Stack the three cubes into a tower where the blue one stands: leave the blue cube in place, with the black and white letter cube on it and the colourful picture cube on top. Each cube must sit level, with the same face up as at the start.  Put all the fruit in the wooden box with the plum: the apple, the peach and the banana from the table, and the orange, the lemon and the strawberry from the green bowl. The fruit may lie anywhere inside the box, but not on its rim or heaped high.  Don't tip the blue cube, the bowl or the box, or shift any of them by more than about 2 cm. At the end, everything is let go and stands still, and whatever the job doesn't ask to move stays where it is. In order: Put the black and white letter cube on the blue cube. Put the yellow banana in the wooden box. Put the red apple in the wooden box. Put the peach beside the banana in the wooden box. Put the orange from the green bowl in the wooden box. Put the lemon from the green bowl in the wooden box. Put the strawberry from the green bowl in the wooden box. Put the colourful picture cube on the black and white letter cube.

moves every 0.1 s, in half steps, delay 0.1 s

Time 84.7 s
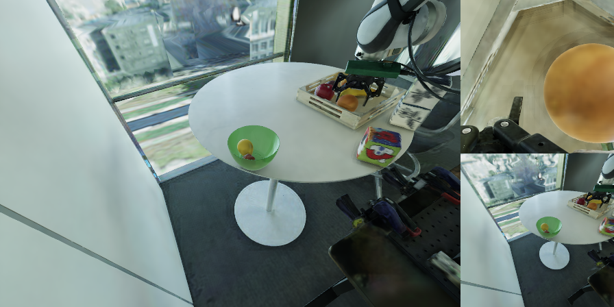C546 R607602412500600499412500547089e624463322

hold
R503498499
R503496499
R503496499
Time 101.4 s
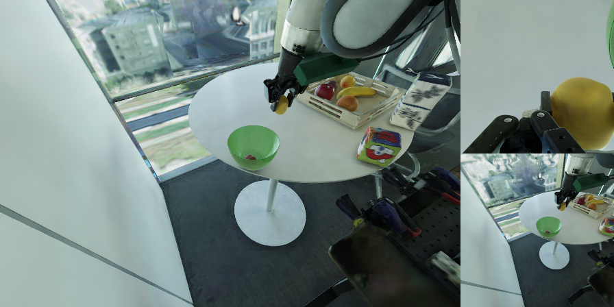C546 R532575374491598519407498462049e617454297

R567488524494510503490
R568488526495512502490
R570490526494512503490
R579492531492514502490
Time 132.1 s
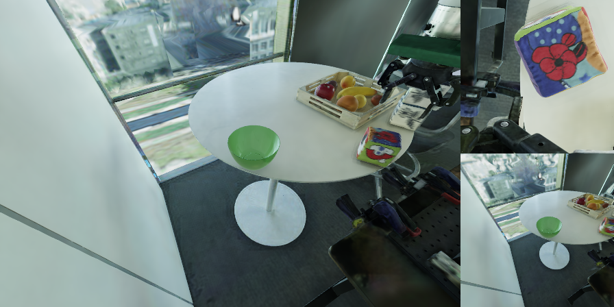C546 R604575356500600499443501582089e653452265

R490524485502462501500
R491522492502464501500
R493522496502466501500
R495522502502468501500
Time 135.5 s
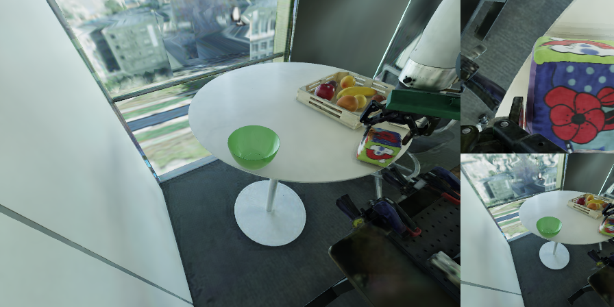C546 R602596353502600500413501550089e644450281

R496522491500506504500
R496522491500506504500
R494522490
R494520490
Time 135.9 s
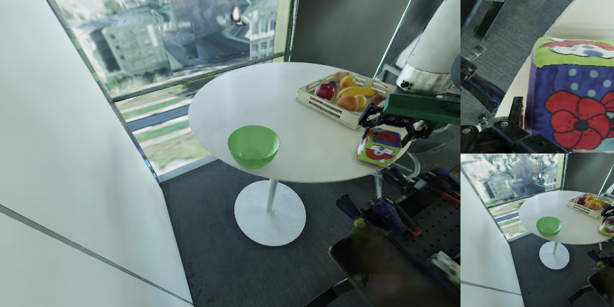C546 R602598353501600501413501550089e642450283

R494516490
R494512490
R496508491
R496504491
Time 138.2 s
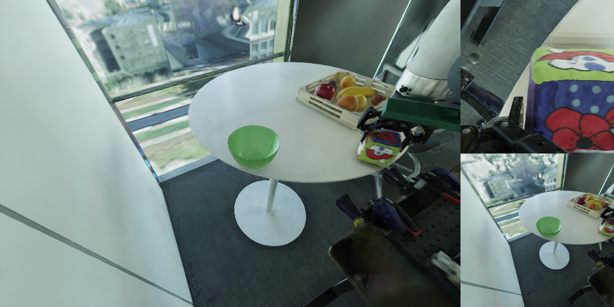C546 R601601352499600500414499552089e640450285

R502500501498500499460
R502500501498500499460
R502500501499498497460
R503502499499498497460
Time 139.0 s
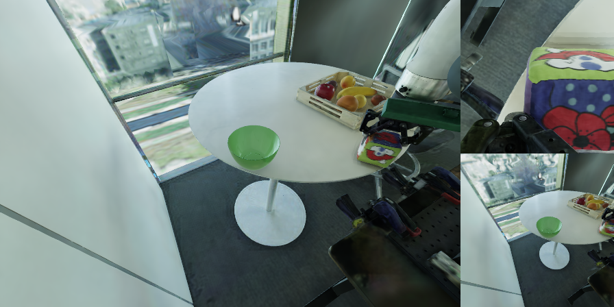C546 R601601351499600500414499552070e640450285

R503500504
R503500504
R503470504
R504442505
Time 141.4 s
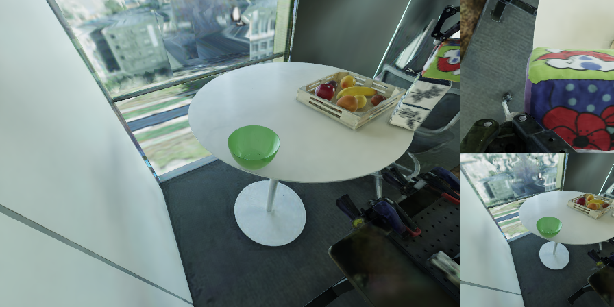C546 R637551379500600499421501562070e655452265

R558514572
R539512558
R532514554504502500490
R525514553
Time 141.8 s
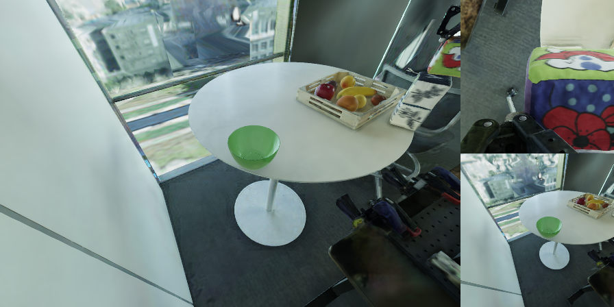C546 R645552385501600498423502563070e653451271

R519514547
R516518541503500504490
R511522538
R507522536
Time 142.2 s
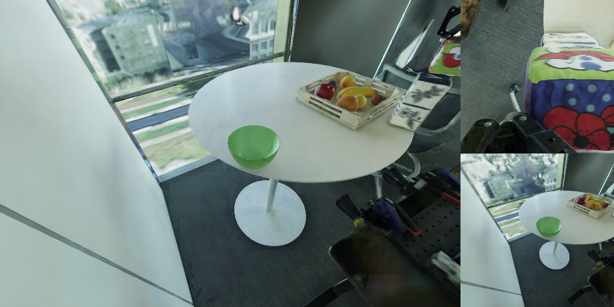C546 R649553388502600498423503564070e652451275

R502524533504500505490
R498526529504500505490
R495526525504500505490
R492524523504500505490
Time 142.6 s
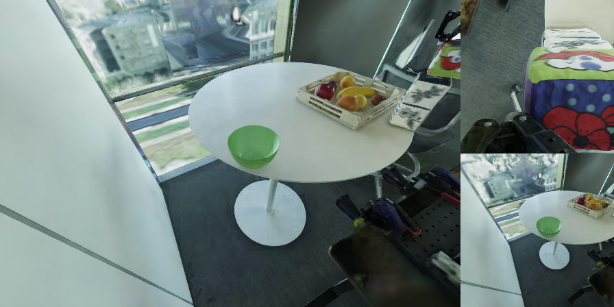C546 R651556390502600498424503565070e651450278

R493524521504498505490
R492520518506498506490
R492516518506498506490
R491512516506498506490
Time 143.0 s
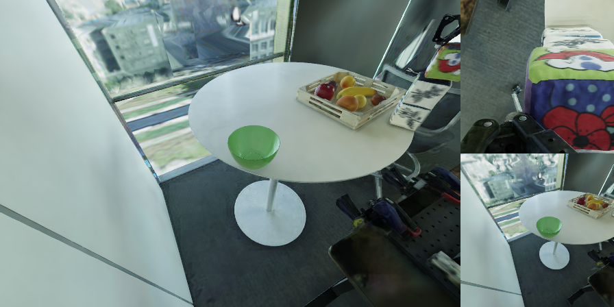C546 R651558391503600497424504565070e650450279

R491512516506498506490
R489512515506498506490
R489512515506498506490
R491510511504500505490
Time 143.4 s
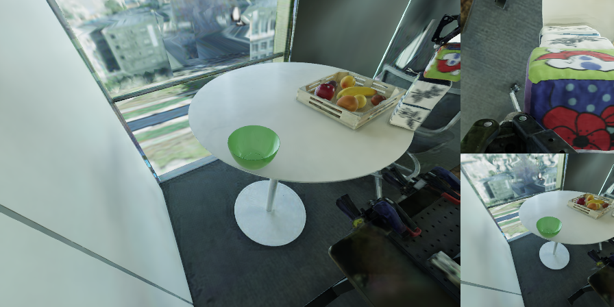C546 R651558391502600499424502565070e650450280

R494508506
R495504504
R496502503
R496500500
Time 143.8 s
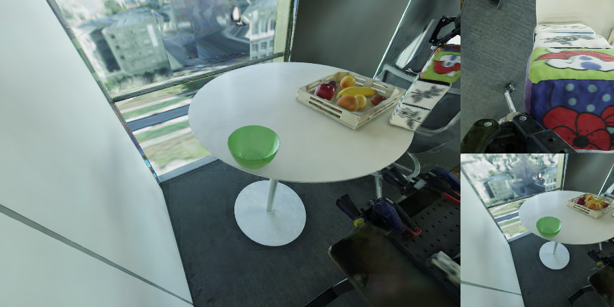C546 R650559393500600500424500565070e649450280

hold
hold
hold
hold
R500498500500500500519
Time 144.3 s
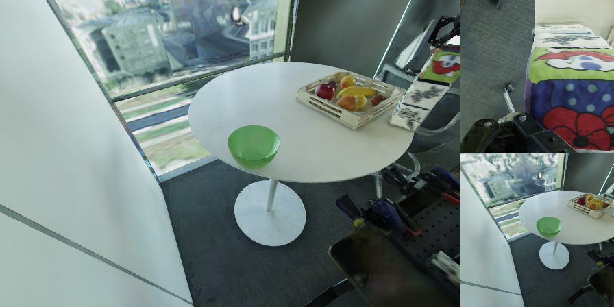C546 R650560393500600500424500565070e649450281

R500498500500500500519
R500498500500500500519
R500498500500500500513
hold
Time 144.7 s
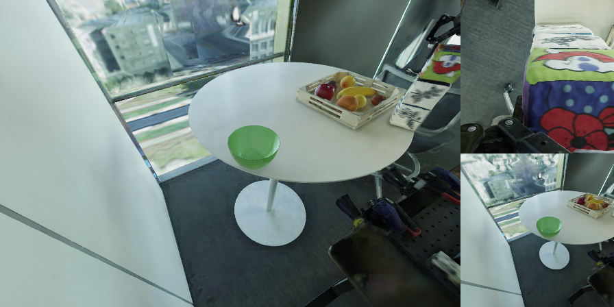C546 R650560393500600500424500564086e649450281

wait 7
R500474500
R500450500
R499410497
R498380495
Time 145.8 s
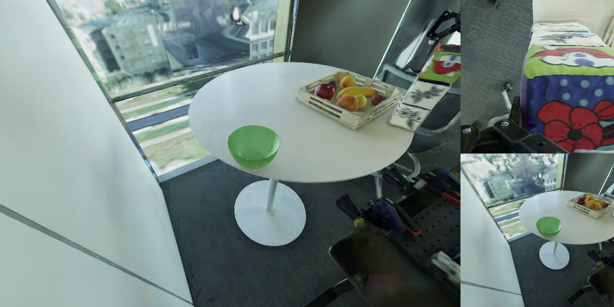C546 R650557393499600501424499564088e650450279

R481374480
R464380466
R465418464
R475452467497502494500
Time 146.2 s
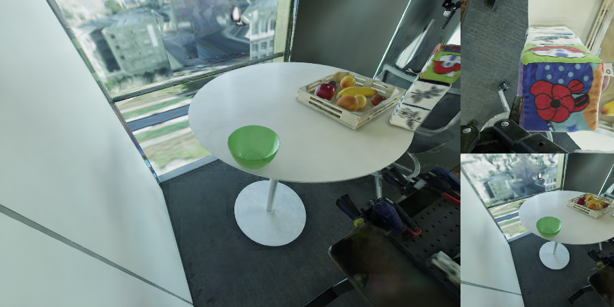C546 R646540392497600501423497564088e653451273

R487478474497504494500
R493490480497504494500
R495494481497504494500
R495496481497502494500
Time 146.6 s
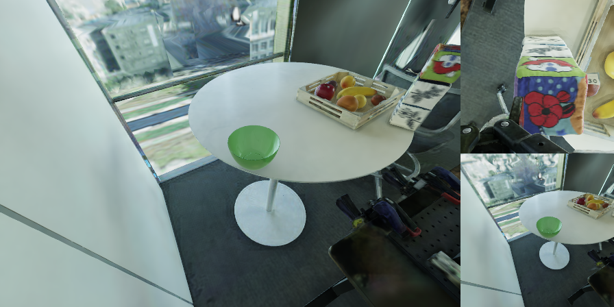C546 R642535389497600502423497564088e654452269

R498496483497502494500
R502498485497502494500
R503500486497504494500
R504502489497504494500
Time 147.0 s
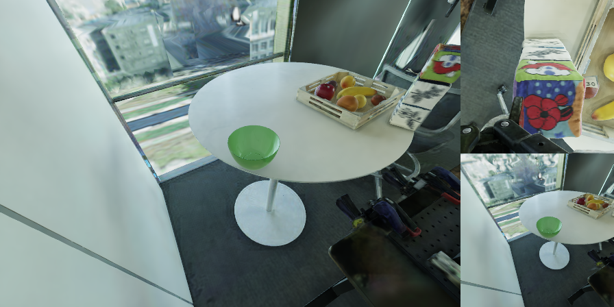C546 R641534388497600501423497564088e654452269

R504502489497502494500
R505500491498502495500
R506500494
R506500497
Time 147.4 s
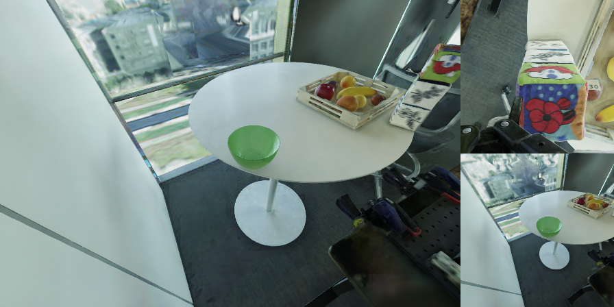C546 R641534387499600500423499564088e654452269

R506500497
R505502498
hold
hold
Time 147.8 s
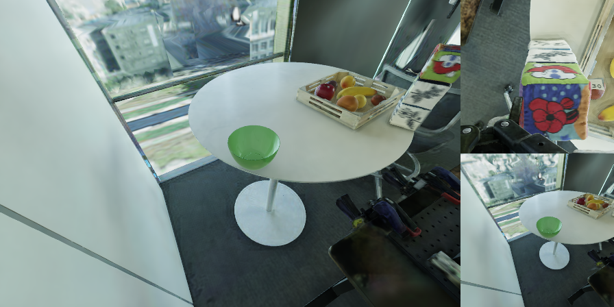C546 R642534387500600500424500565088e654452268

hold
hold
hold
hold
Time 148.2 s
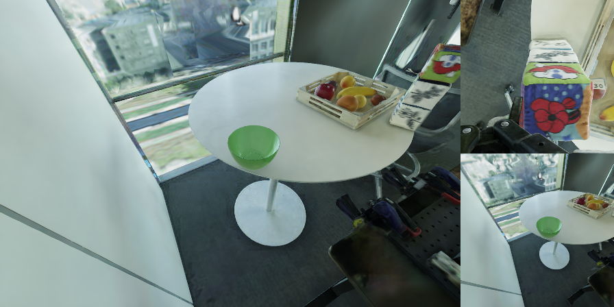C546 R642534387500600500424500565088e654452268

hold
hold
hold
hold
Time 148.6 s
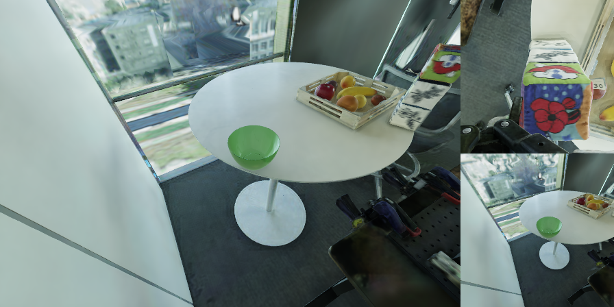C546 R642534387500600500424500565088e654452268

hold
hold
hold
hold
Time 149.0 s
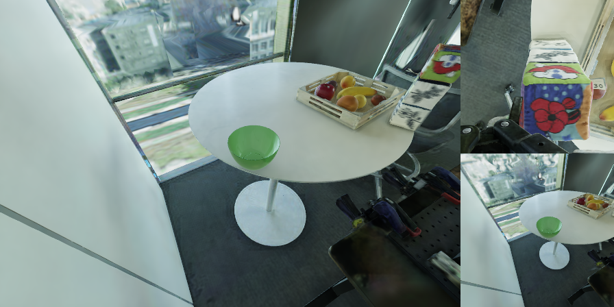C546 R642534387500600500424500565088e654452268

hold
hold
hold
hold
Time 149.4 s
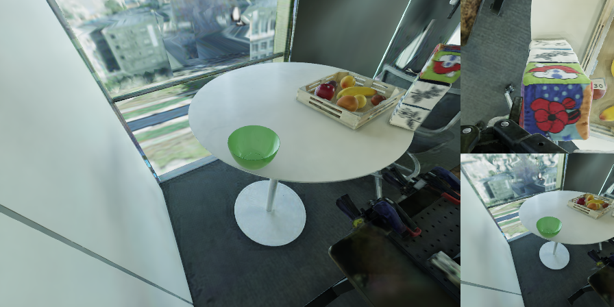C546 R642534387500600500424500565088e654452268

done
